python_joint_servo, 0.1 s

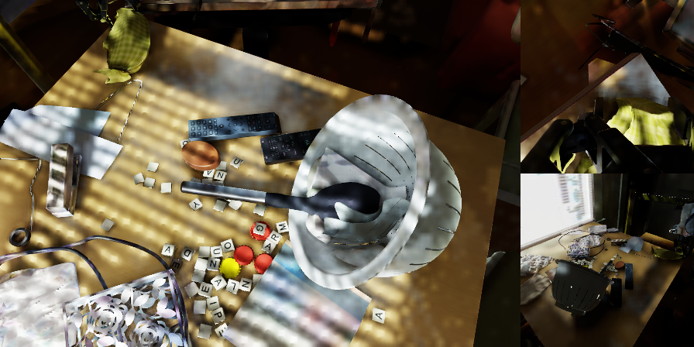R joints -37 14 -21 -159 -14 168 -71, 167 -307 18, -17 0 -99, -46 88 8, 63. Camera 852 13 554, -45 -1 -89, 1 100 -1
arm.servo_j([-0.643, 0.250, -0.365, -2.767, -0.242, 2.925, -1.241])
arm.gripper.move(0.063)

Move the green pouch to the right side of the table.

arm.servo_j([-0.657, 0.291, -0.351, -2.753, -0.231, 2.972, -1.249])
arm.gripper.move(0.023)
